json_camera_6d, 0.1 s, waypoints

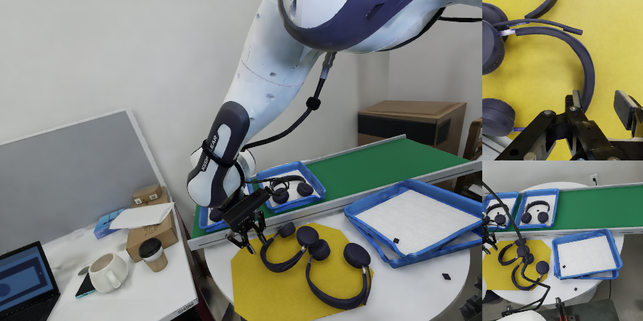R 51 261 642, 48 86 19, -78 51 -37, 39. Camera 599, -24 -88 -40
{"arm": {"position": [0.051, 0.261, 0.642], "rotation": [0.408, -0.032, -0.912, -0.776, 0.514, -0.365], "gripper": 0.039}}

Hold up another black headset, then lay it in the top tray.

{"arm": {"position": [0.066, 0.292, 0.650], "rotation": [0.417, -0.020, -0.909, -0.777, 0.511, -0.368], "gripper": 0.039}}
